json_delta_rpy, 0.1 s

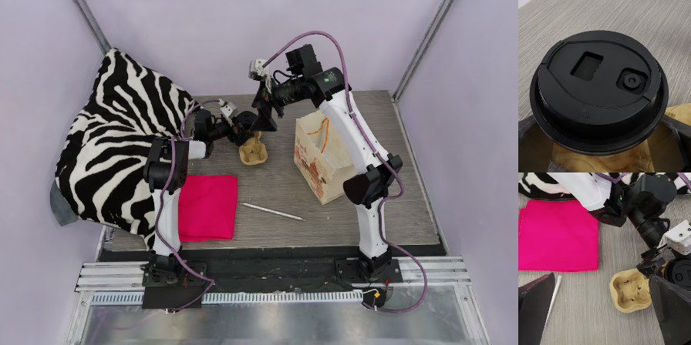R 370 37 339, 3 91 -42, 100 -4 -1, 86. L 544 82 69, 52 -84 -17, -84 -54 6, 77. Camera -170 9 952, 50 2 -87, -1 -100 -3

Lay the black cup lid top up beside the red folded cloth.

{"right": {"grip": 1.00}, "left": {"position": {"x": -1.7, "y": 0.5, "z": 12.6}, "rotation": {"roll": 0.0, "pitch": -0.1, "yaw": -0.6}, "grip": 0.84}}
